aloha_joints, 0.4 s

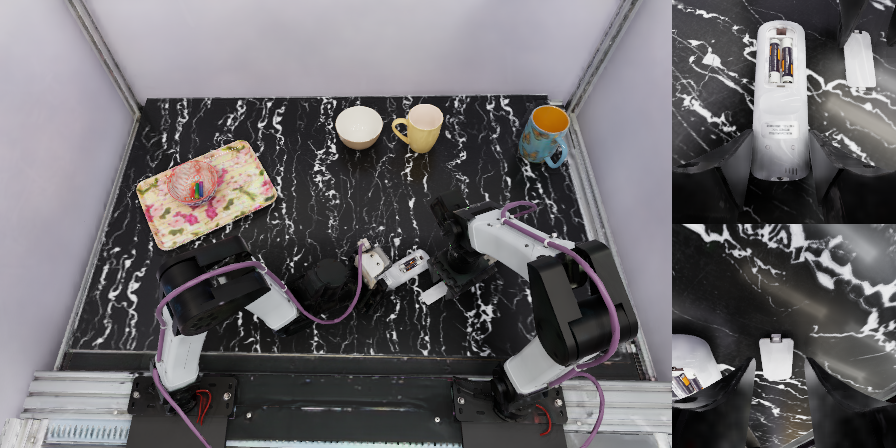R joints 20 91 50 -48 8 79, 226 -208 27, 6 -12 -99, -85 -53 1, 41. L joints -59 115 36 58 0 0, 240 -80 19, 49 -80 -35, -85 -53 0, 46. Camera -160 -26 952, 50 5 -87, 3 -100 -4
[-1.023, 2.005, 0.629, 1.016, -0.004, -0.002, 0.54, 0.354, 1.589, 0.874, -0.846, 0.132, 1.370, 0.48]

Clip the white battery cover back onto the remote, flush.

[-1.025, 1.994, 0.633, 0.980, -0.002, -0.003, 0.34, 0.361, 1.622, 0.837, -0.769, 0.136, 1.386, 0.48]
